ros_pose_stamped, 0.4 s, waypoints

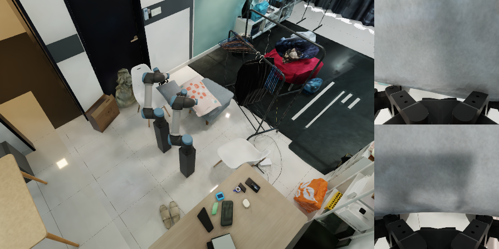R 396 325 621, 4 29 -96, 99 -17 -1, 85. L 461 746 579, 17 -44 -88, -97 6 -22, 85. Camera -817 -1176 2728, 39 45 -80, 75 -66 0
right_pose: {position: {x: 0.3957, y: 0.3255, z: 0.6211}, orientation: {x: -0.757, y: -0.637, z: -0.108, w: 0.099}}
right_gripper: {position: 0.0850}
left_pose: {position: {x: 0.4607, y: 0.7458, z: 0.5792}, orientation: {x: 0.648, y: -0.723, z: 0.225, w: 0.085}}
left_gripper: {position: 0.0847}

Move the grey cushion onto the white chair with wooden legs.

right_pose: {position: {x: 0.3992, y: 0.3011, z: 0.6266}, orientation: {x: -0.763, y: -0.628, z: -0.115, w: 0.097}}
left_pose: {position: {x: 0.4728, y: 0.7150, z: 0.5823}, orientation: {x: 0.640, y: -0.729, z: 0.228, w: 0.088}}
left_gripper: {position: 0.0846}
